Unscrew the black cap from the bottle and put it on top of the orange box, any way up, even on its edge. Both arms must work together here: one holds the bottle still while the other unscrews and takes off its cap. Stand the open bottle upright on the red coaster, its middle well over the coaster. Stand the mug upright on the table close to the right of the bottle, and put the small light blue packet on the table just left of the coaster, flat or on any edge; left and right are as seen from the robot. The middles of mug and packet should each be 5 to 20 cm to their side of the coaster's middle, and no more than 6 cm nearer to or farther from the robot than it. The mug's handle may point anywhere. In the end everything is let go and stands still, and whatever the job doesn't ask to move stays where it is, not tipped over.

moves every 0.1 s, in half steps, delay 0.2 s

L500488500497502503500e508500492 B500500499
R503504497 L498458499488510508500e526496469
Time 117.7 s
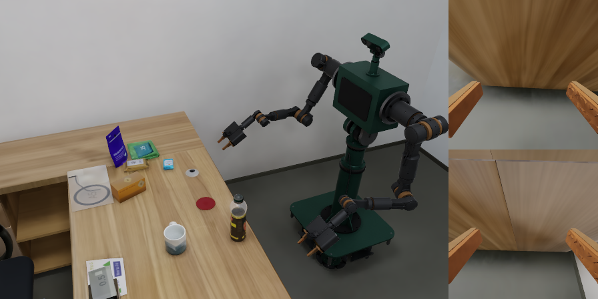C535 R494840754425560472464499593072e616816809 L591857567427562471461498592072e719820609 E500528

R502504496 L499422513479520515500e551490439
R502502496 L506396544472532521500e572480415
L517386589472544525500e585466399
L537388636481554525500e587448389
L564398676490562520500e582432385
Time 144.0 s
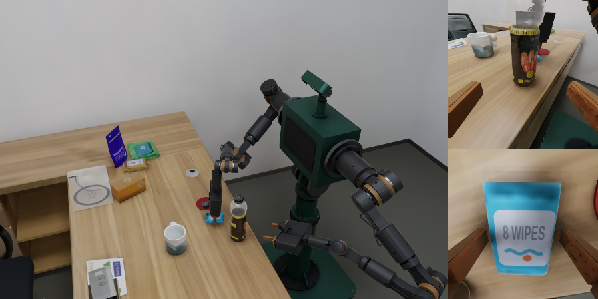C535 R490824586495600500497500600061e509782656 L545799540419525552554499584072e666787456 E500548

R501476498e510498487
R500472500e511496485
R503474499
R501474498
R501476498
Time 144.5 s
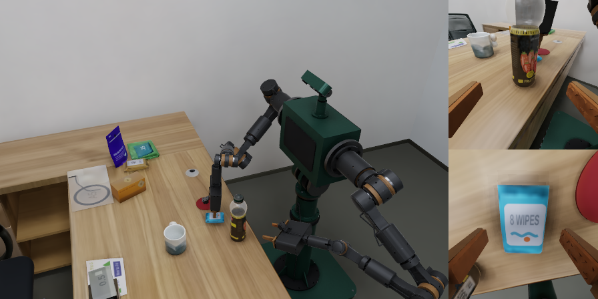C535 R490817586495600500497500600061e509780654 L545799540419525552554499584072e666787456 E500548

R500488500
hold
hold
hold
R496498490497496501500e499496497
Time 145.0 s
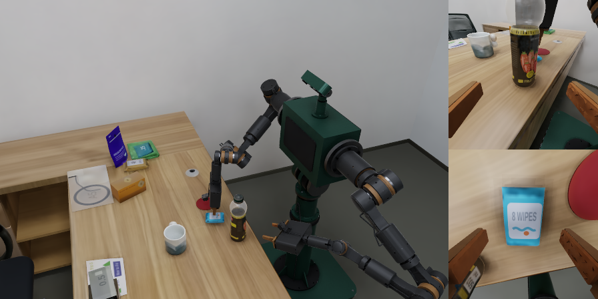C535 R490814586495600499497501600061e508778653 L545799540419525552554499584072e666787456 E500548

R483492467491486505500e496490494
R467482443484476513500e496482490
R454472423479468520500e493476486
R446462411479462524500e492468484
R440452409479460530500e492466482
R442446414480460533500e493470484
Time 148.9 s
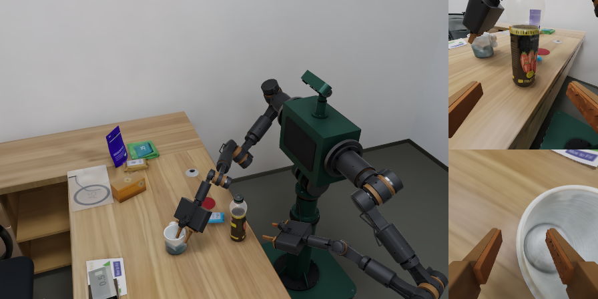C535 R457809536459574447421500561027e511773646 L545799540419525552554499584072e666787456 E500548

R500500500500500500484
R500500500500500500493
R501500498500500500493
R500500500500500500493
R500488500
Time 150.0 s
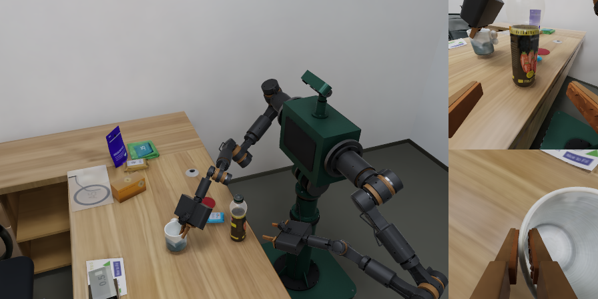C535 R458804536459575448421501562007e510771645 L545799540419525552554499584072e666787456 E500548

R499472497
R498486499
Re508506497
Re508506497
hold
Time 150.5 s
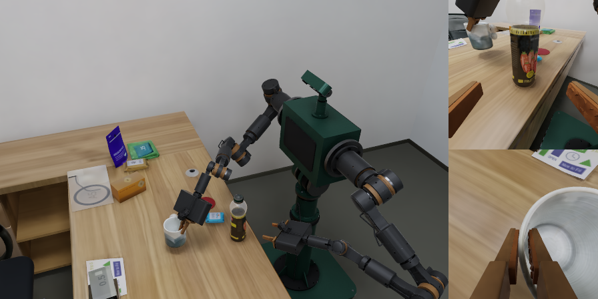C535 R457800537459575448421500562007e509769645 L545799540419525552554499584072e666787456 E500548

hold
hold
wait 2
R500500504e498504504
R501504518502504501493e498514510
R500508537503508499493e496524520
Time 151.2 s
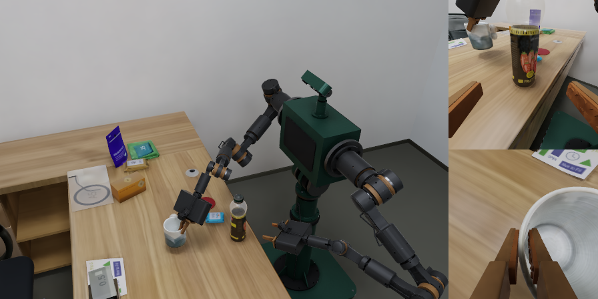C535 R458799536460575447421501561007e510771646 L545799540419525552554499584072e666787456 E500548

R499512556504512500493e494534530
R498514573504516500493e496544537
R500514591504520500493e498552547
R499512608504524502493e500556554
R502512622504526502493e503560562
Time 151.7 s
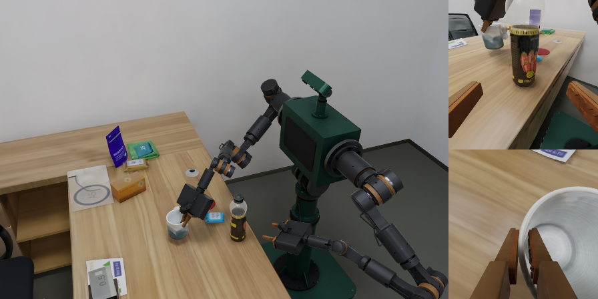C535 R458802554453577457430498572007e509780654 L545799539419525552554499584072e666787456 E500548

R506508632502530501493e508560566
R510504640499534502493e511558569
R513502648497534503493e516556571
R517500648497534503493e519552570
R525500646496534500493e520546567
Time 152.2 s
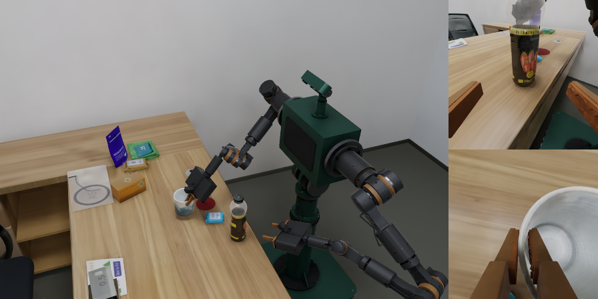C535 R459803591440576474455496589007e511795670 L545799539419525552554499584072e666787456 E500548

R526498636496532500493e522538563
R527500619496528500493e521532554
R523498598496522500493e518524546
R518500572496518500493e514516534
R511500541497510501493e508510518
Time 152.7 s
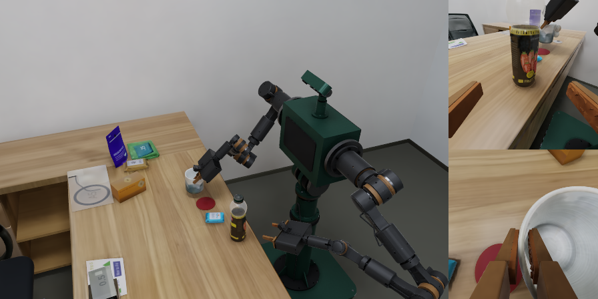C535 R466802626434575489483499599007e516805685 L545799539419525552554499584072e666787456 E500548

R505500515e503504508
hold
hold
hold
hold
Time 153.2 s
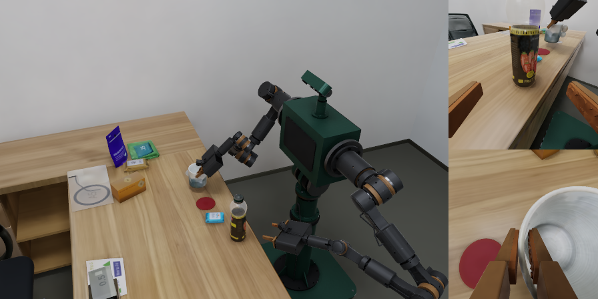C535 R467802631434574492488500599007e518807690 L545799539419525552554499584072e666787456 E500548

R501512498
R501524498
R500528500
R500522500501502498493
R500518500
R500520500
R502512501
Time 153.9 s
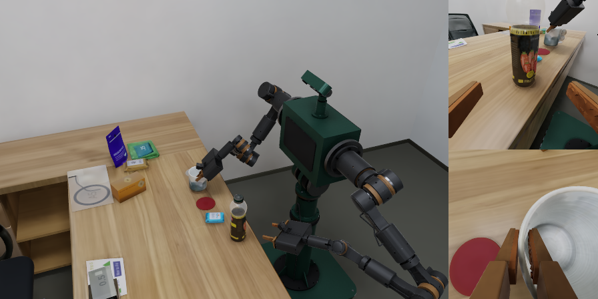C535 R467808631434575492488500599007e520808692 L545799539419525552554499584072e666787456 E500548

R500504500
R498500499498500499527
R500500500498500499527
R500500500500500500520
R500500500500500500509
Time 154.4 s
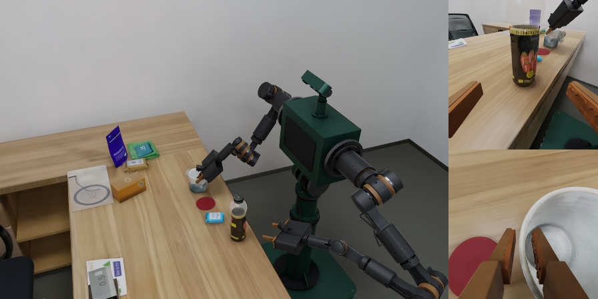C535 R467809631434575492488500599025e521809693 L545799539419525552554499584072e666787456 E500548

hold
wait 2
R502488501
R504476500
R504474500
R504472500
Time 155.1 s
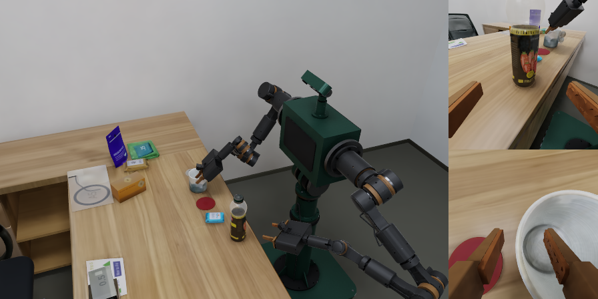C535 R467807631434575492488500599033e520808692 L545799539419525552554499584072e666787456 E500548

R504476500
R505476498500500500528
R504474500500500500528
R503472499499500502519
R504472500500500500507
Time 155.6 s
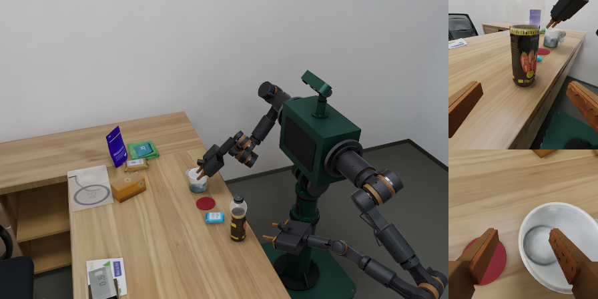C535 R469800632434575492488500599054e518806687 L545799539419525552554499584072e666787456 E500548

R505476498
R501488498
hold
hold
hold
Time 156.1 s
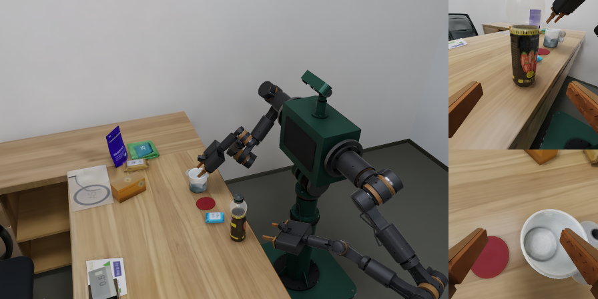C535 R469796631434575492488500599062e516804684 L545799539419525552554499584072e666789457 E500548

L491504505501500503500e494512509
L466514521504500510500e487548538
L437520537510498517500e472584573
L421514552515498521500e457596595
L422502554515500521500e450584590
L445496540509500515500e460552561
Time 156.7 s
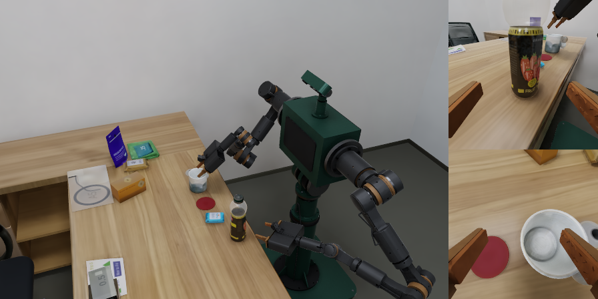C535 R469796631434575492488500599062e516804684 L534803547416512553554500584072e662799466 E500548

L477496514502500505500e482520523
L495498502
hold
hold
hold
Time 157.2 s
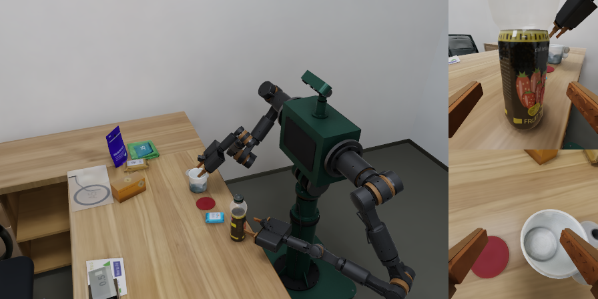C535 R469796631434575492488500599062e516804684 L527803552416505554554500584072e655809477 E500548

L491502507
L479504513
L475502514502502501500
L483500510
L485500509
L483502510
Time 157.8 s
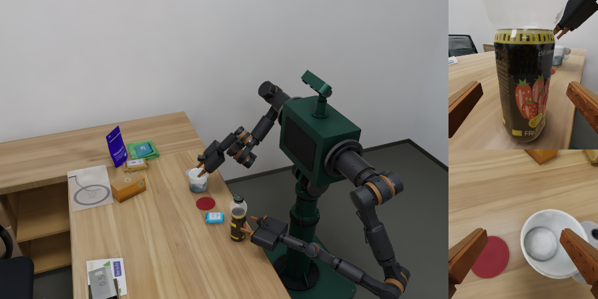C535 R469796631434575492488500599062e516804684 L523803555416505555555499584072e651811478 E500548

L483500510
L483500510
L483500510
L483502510
L483500510
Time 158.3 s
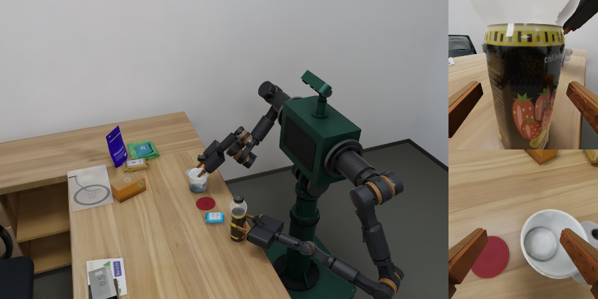C535 R469796631434575492488500599062e516804684 L519803557416504555555499584072e646812480 E500548

L483500510
L483500510
L485502511
L491500507
hold
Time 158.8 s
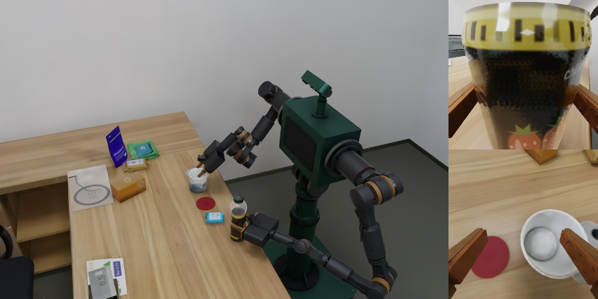C535 R469796631434575492488500599062e516804684 L514804560416504555555499584072e641814482 E500548

L500500500500500500460
L500500500500500500460
L500500500500500500460
L500500500500500500460
L500500500500500500460
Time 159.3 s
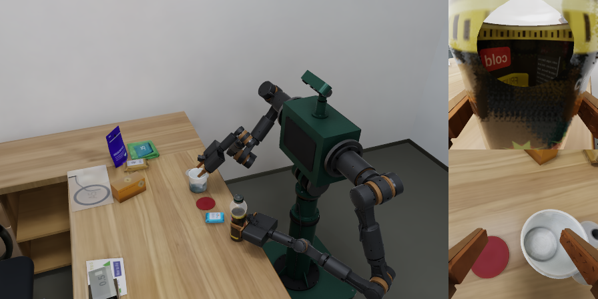C535 R469796631434575492488500599062e516804684 L514804561416504555555499584067e640814482 E500548

L500488500
L500476500
L500474500
L500478500
L500478500
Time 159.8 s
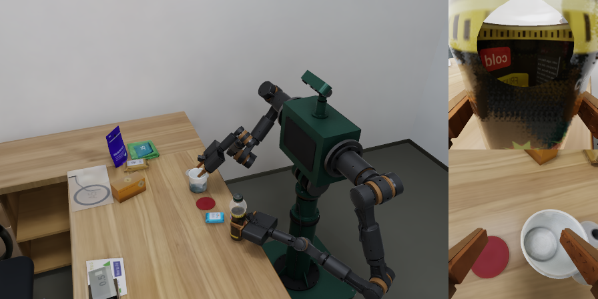C535 R469796631434575492488500599062e516804684 L513801560416505554554499584067e638813481 E500548

L500474500
L500470500
L500478500e493500501
L500490500e500504506
hold
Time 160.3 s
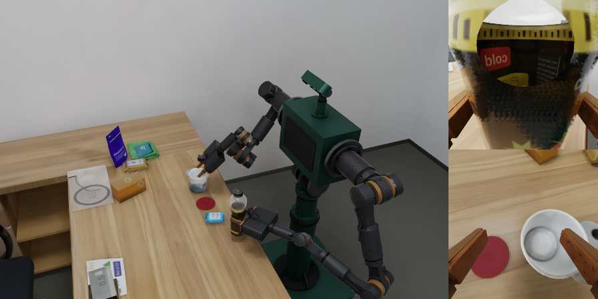C535 R469796631434575492488500599062e516804684 L514795561417505555555499584067e635812478 E500548

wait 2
R502498496498500499500e501500498
R502494486493504497500e498496488
R502490473485508494500e496490479
R506484459480510490500e494484467
R510476448476512486500e492478456
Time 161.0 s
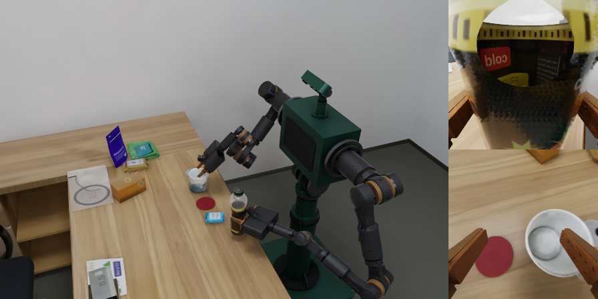C535 R470795628436576489491506599062e515802680 L514794561417505555555499584067e635812478 E500548

R515470437470514483500e493474448
R520466430469516481500e496468442
R527460424468518478500e496462436
R535454419468518474500e497458434
R543450416468516472500e499454433
